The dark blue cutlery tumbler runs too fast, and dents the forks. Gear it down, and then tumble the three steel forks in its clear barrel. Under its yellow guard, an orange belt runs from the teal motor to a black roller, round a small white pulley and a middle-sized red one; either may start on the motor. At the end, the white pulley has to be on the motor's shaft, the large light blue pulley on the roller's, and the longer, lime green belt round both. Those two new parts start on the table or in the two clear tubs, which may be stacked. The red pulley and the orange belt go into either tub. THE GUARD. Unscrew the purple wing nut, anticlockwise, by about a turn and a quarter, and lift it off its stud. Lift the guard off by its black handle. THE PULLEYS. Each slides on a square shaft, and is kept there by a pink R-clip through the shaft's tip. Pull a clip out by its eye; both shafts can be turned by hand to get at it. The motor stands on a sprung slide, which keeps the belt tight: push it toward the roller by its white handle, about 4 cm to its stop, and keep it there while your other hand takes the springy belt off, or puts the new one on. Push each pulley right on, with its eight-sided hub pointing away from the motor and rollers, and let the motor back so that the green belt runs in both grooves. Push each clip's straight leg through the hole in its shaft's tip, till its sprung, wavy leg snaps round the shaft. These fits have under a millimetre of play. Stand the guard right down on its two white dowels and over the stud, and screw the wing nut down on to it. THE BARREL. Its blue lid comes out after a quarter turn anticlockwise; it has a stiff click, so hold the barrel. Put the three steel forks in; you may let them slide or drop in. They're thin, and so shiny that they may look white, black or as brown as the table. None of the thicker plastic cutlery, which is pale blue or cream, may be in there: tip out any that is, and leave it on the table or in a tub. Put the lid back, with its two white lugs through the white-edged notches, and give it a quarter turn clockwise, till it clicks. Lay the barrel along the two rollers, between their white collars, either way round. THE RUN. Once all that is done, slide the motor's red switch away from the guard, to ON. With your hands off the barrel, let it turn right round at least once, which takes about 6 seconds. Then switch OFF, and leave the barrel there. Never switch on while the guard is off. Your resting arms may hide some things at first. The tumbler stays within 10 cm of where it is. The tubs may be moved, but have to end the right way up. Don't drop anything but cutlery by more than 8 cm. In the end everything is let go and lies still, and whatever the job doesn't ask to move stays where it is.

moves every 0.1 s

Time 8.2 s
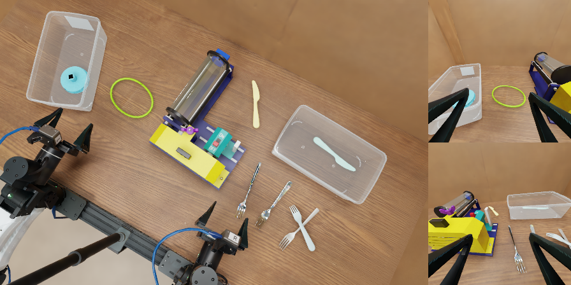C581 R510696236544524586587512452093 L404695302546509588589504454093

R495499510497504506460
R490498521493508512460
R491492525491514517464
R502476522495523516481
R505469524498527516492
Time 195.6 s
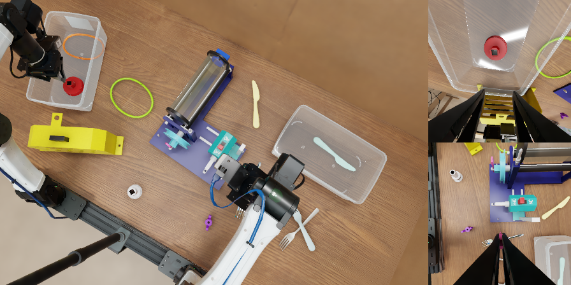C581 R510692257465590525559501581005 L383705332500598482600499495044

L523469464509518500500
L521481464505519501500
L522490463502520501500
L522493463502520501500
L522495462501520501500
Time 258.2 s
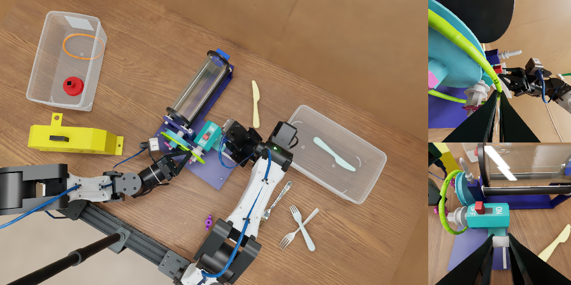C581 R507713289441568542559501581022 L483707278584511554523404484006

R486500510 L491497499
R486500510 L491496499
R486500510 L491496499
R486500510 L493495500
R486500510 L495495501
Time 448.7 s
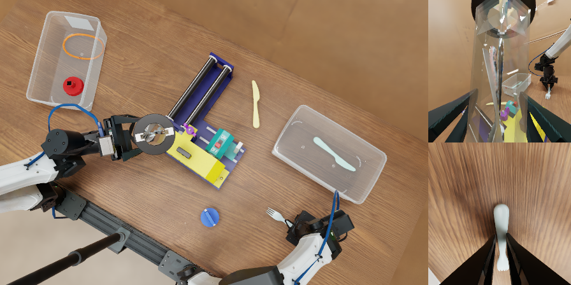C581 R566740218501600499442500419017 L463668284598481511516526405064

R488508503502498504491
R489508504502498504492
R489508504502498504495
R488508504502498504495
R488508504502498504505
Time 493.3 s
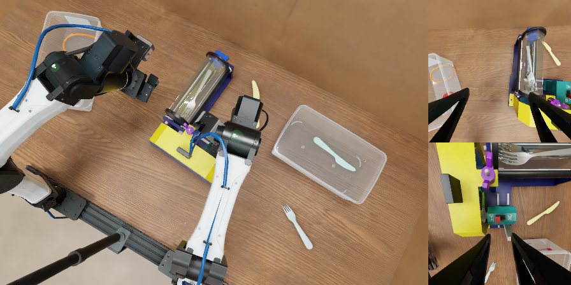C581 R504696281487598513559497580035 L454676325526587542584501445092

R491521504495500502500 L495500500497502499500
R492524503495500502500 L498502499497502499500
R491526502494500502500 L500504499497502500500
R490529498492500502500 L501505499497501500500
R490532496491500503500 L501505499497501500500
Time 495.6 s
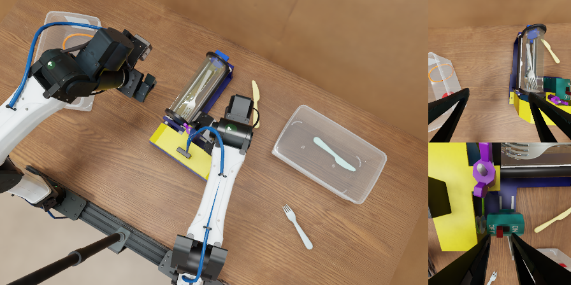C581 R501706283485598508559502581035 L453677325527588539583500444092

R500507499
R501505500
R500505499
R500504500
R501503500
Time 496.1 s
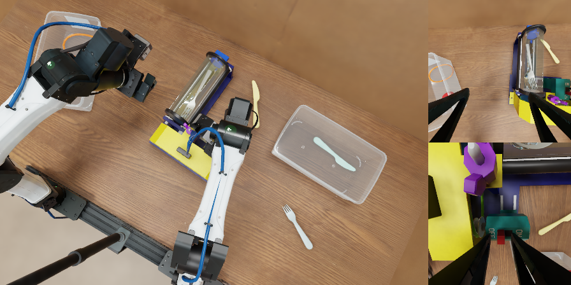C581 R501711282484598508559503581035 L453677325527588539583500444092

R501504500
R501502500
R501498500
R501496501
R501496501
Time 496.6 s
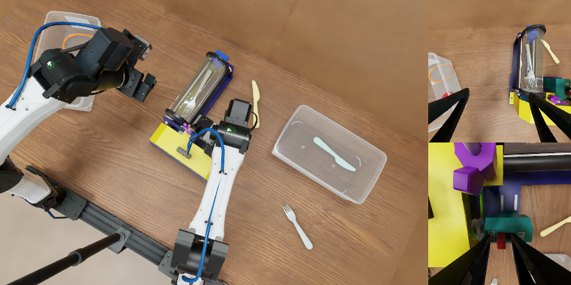C581 R501713282484598508559503581035 L453676325527588539583500444092

R501495501
R501495501
R501495501
R501495501
R501495501
R501495501
R501495501
R500495501
R500496501
R500497501
hold
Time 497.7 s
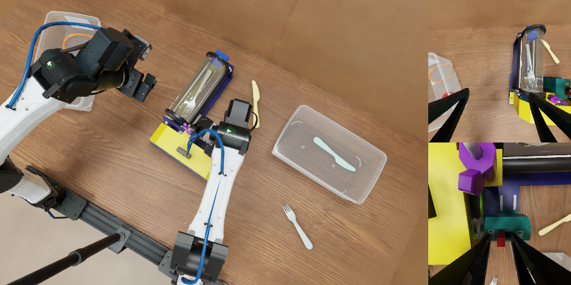C581 R501712282485598509559502581035 L453676325527588539583500444092

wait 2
R500500501500501500495
R500500501500501500495
R500500501500501500490
R500500501500500500490
R500500500500500500490
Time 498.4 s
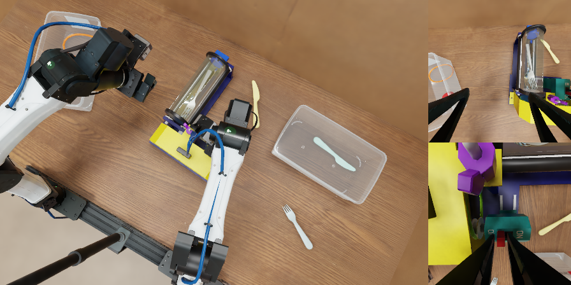C581 R501712282485598509560502580020 L453677325527588539583500444092

R500500501500500500490
R500500501500500500491
R500500501500500500493
R500500501500500500494
R500500501500500500495
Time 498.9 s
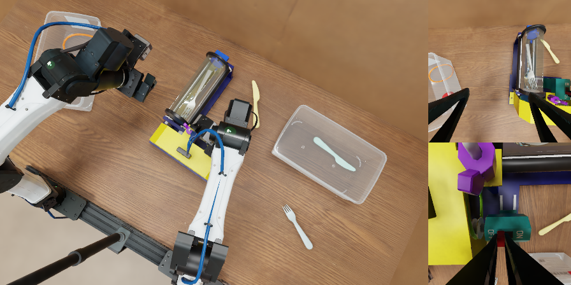C581 R501712282485598509560502580012 L453677325527588539583500444092

R500500501500500500495
R500500501500500500505
hold
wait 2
R504500503
R507500506
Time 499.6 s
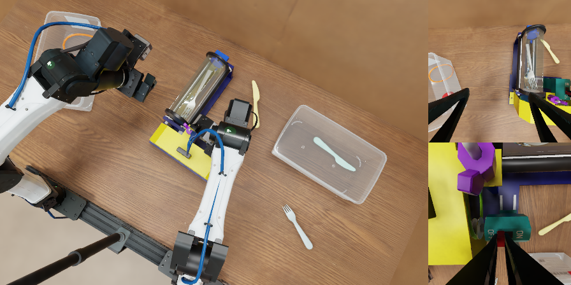C581 R501712282485599508559502580012 L453677325527588539583500444092

R507499507
R508499509
R509500510
R509500511
R509500512
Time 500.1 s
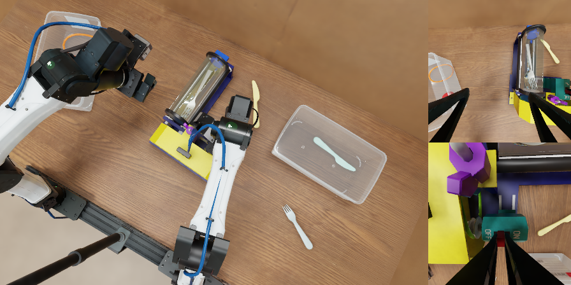C581 R502712284485599507559504581012 L453677325527588539583500444092

R510500512
R510500511
R507500508
R506500507
R506500507503502501500
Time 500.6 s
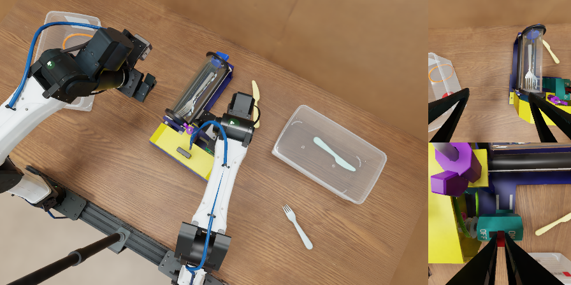C581 R503712285485599506559504581012 L453677325527588539583500444092

R506500507503502501500
R506500507
R506500507
R506500507
R506500507
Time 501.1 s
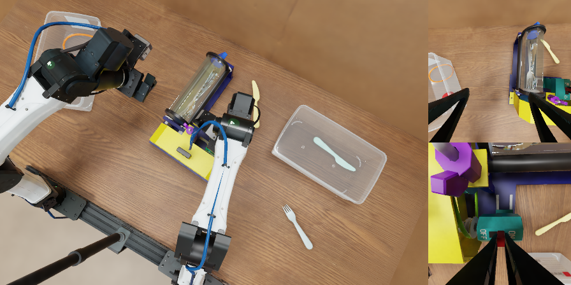C581 R503712285485599506559504581012 L453677325527588539583500444092

R506500507
R506500507
R506500507
R506500507
R506500507
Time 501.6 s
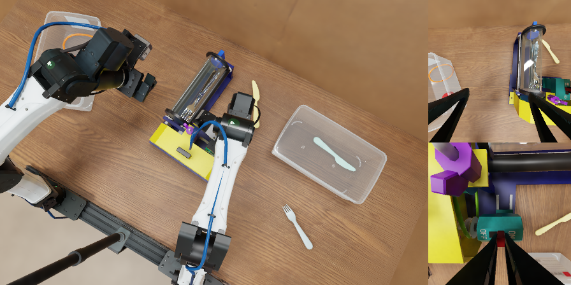C581 R503712285485599506559504581012 L453677325527588539583500444092

R506500507
R506500507
R506500507
R506500507
R506500507
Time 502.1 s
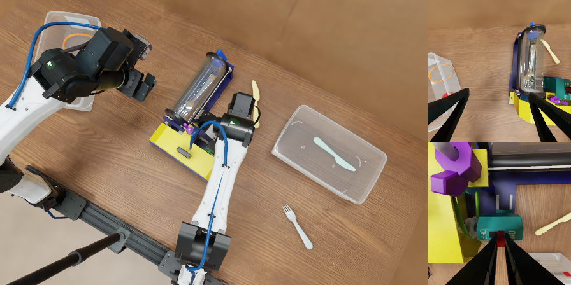C581 R503712285485599506559504581012 L453677325527588539583500444092

R506500507
R506500507
R506500507
R506500507
R506500507
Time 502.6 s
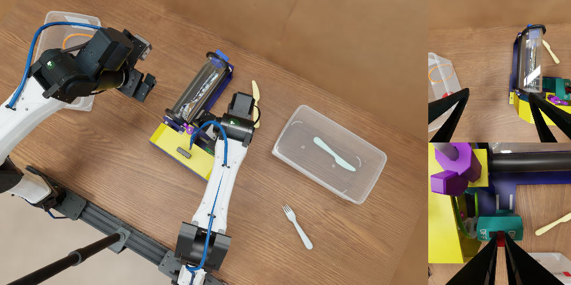C581 R503712285485599506559504581012 L453677325527588539583500444092

R506500507
R506500507
R506500507
R506500507
R505500507
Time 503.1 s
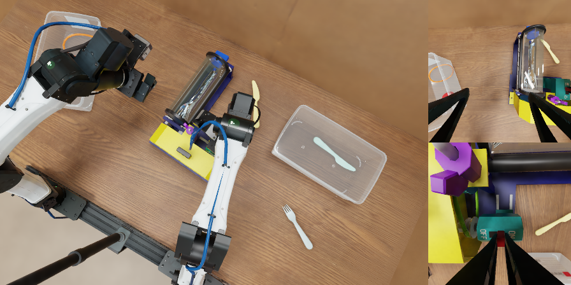C581 R503712285485599506559504581012 L453677325527588539583500444092

R506500507
R506500507
R506500507
R506500507
R506500507
R506500507
R506500507
R506500507
R506500507
R506500507
R505500507
R505500507
R506500507
R506500507
R505500507
R505500507
R506500507
R506500507
R505500507
R506500507
R506500507
R505500507
R506500507
R506500507
R505500507
R505500507
R505500507
R505500507
R505500507
R506500507
R506500507
R505500507
R505500507
R506500507
R505500507
R506500507
R505500507
R505500507
R505500507
R505500507
R506500507
R506500507
R506500507
R505500507
R506500507
R502500504
R499500501502501501500
R496500498
R494500494
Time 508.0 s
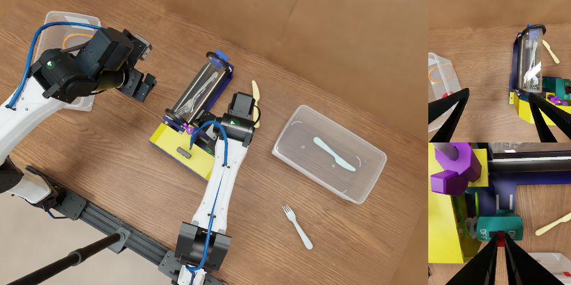C581 R503712285485599507559503581012 L453677325527588539583500444092

R493500492
R493500489
R492500488
R491500485
R489500484
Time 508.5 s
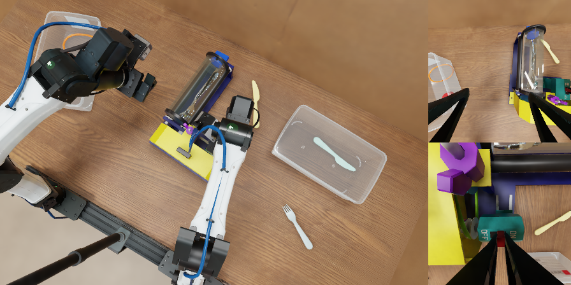C581 R502712284486599509559501581012 L453677325527588539583500444092

R489500484
R490500486
R491500488
R492500489
R492500489
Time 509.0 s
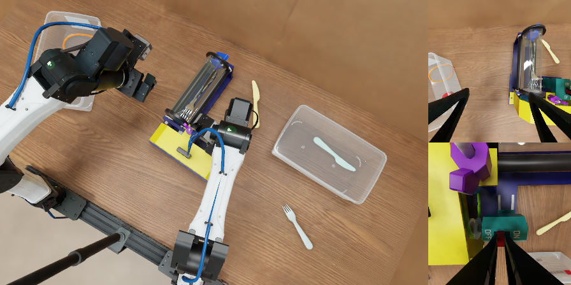C581 R502712283486599509559501581012 L453677325527588539583500444092

R492500489
R494500491
R495500494
R496500495
R496500495
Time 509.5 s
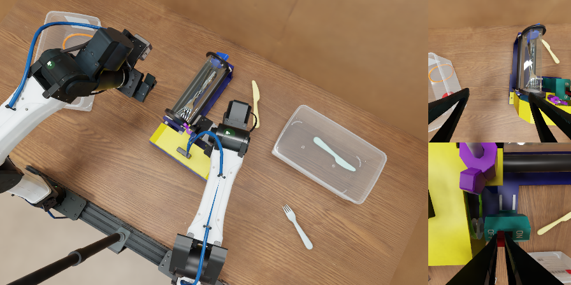C581 R501712282486599510559500581012 L453677325527588539583500444092

R496500496
R496500496
R499500498499501501490
R502500500
R502500500499501501523
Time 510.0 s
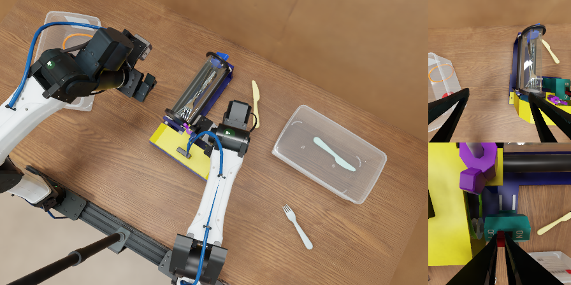C581 R501712282486599510559500581015 L453677325527588539583500444092

R502500501499501501523
R502500502500501501516
R503500503
R504500503
R504500502
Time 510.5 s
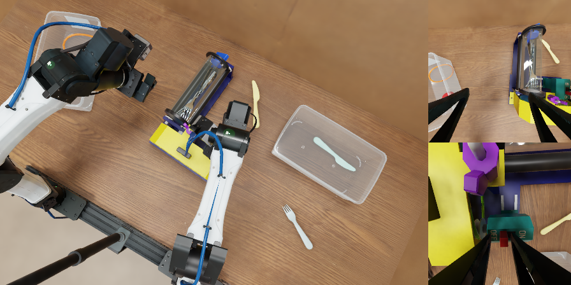C581 R500712281485598509561502579034 L453677325527588539583500444092

R505490502
R505480503
R505472505
R506472506
R510473500502498499500
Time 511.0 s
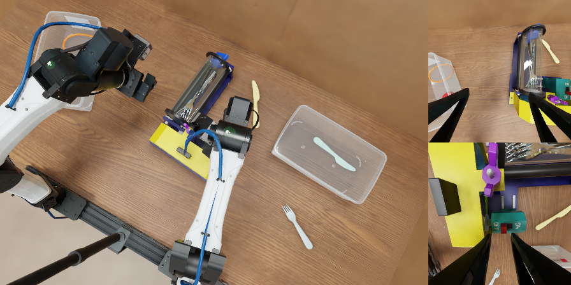C581 R500702281485598509561502579034 L453677325527588539583500444092

R513474496503498499500
R520475484505498498500
R523473475507498497500
R523473469508498496500
R518481468505497497500
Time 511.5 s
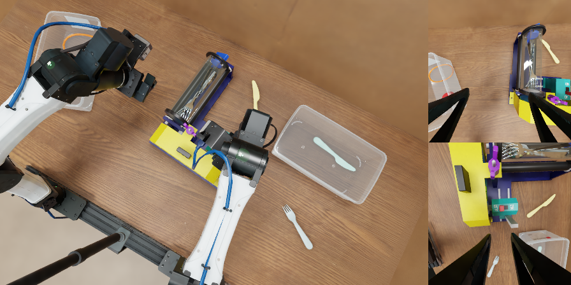C581 R508689273489598518562493578034 L453677325527588539583500444092

R514492473502496498500
R508502483499496500500
R507504485498497500500
R506504486499497500500
R507501485
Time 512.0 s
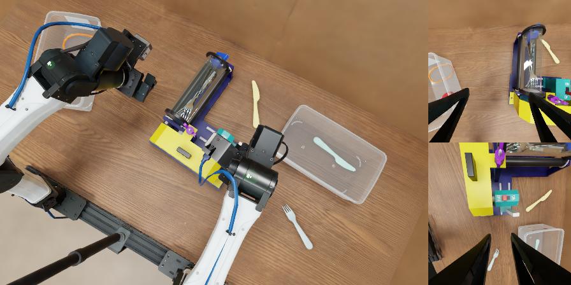C581 R511685266490597521561490578034 L453677325527588539583500444092

R507500486
R505502488
R505503490499498500500
R505503490
R505503490499498500500
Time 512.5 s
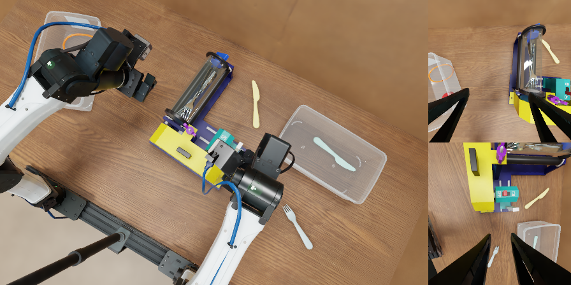C581 R513683263491597523561487578034 L453677325527588539583500444092

R504504491
R502506493
R501508494
R501508495
R501508495
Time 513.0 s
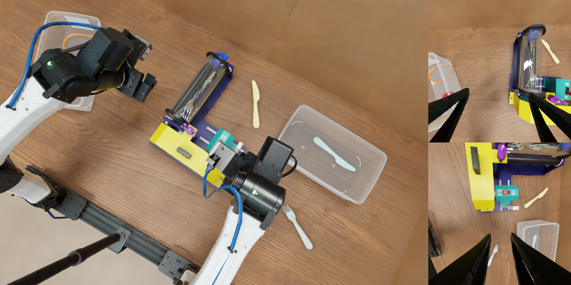C581 R514682262491597523560487579034 L453677325527588539583500444092

R501508496
R501508496
R501507497
R501505498
R501503500
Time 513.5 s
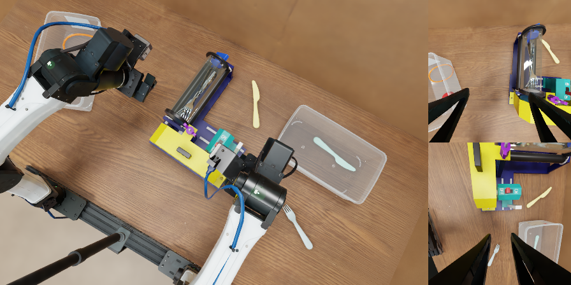C581 R514683261490597521560488579034 L453677325527588539583500444092

hold
hold
hold
hold
hold
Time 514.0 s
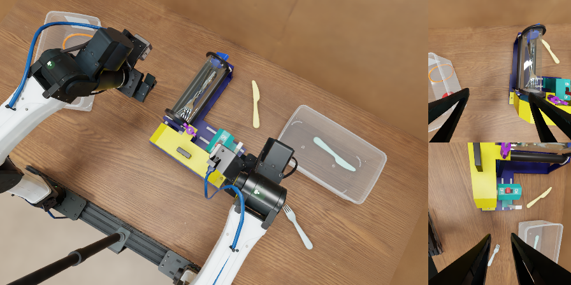C581 R514683261490597521559488580034 L453677325527588539583500444092

hold
hold
hold
hold
hold
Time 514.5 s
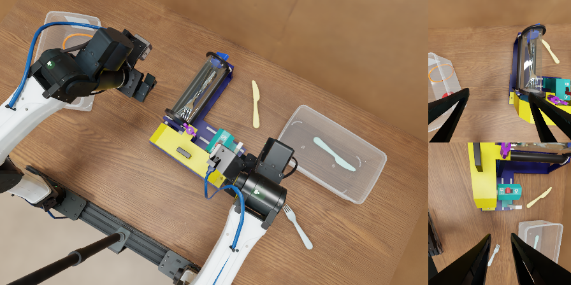C581 R514683261490597521559488580034 L453677325527588539583500444092

hold
hold
hold
hold
hold
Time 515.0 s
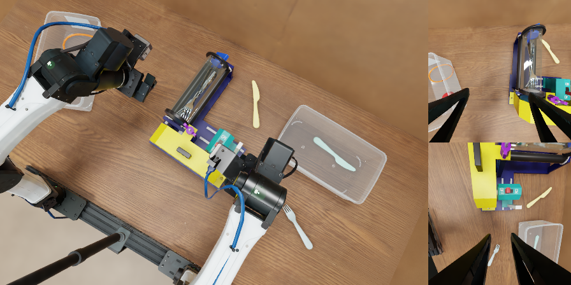C581 R514683261490597521559489580034 L453677325527588539583500444092

done
